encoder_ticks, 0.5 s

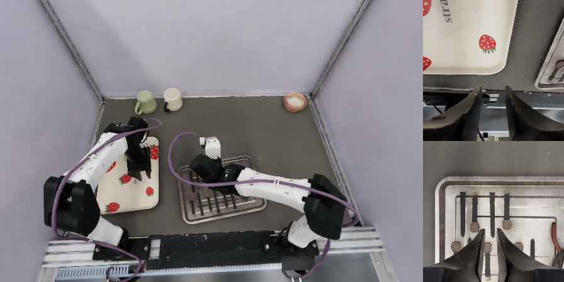R joints 59 92 63 -23 34 39, 259 -8 128, 72 17 -67, 18 -98 -5, 16. L joints -13 90 71 -69 2 -23, 241 235 123, 2 -4 -100, 18 -98 4, 30. Camera -105 -2 918, 53 -2 -85, -2 -100 1
2718,3090,2760,1786,2431,2491,16,1899,3074,2858,1266,2071,1788,30

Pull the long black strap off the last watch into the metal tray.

2693,3034,2711,1775,2400,2449,16,1899,3074,2858,1266,2071,1788,31
